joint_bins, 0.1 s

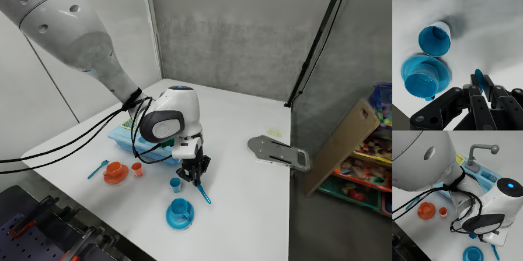R joints 10 47 -31 -119 22 154 87, 491 -256 70, -13 -19 -97, 87 -49 -3, 15. Camera 212 -390 564, 70 34 -63, 43 -90 0

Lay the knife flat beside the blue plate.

126 131 129 130 129 130 128 1
